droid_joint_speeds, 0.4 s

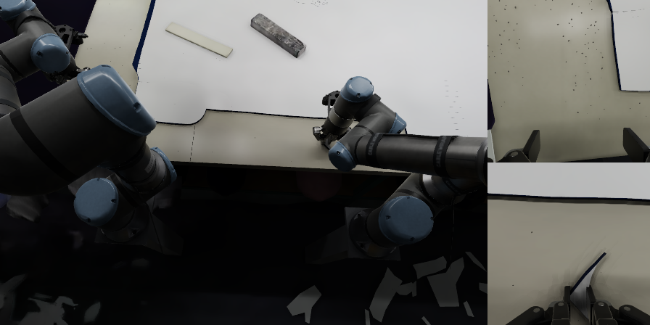R joints -45 -88 -145 -37 90 42, 319 -267 15, 0 0 -100, 5 -100 0, 20. L joints -47 -79 -123 -68 90 47, 370 559 173, 0 0 -100, -8 -100 0, 87. Camera -178 25 955, 39 0 -92, 5 -100 2

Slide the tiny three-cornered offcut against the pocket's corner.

[0.00, 0.02, 0.00, -0.02, 0.00, 0.00, 0.78, 0.00, 0.00, 0.00, 0.00, 0.00, 0.00, 0.00]
